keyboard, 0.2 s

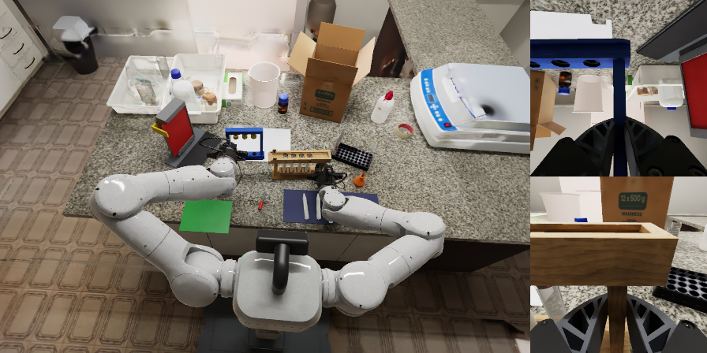R 261 1015 712, -2 26 97, 100 0 2, 14. L -130 863 704, -3 43 90, -100 0 -3, 12. Camera 1079, 1 84 54, 100 -1 0

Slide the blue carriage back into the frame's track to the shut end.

R> x14 L> d4 x12
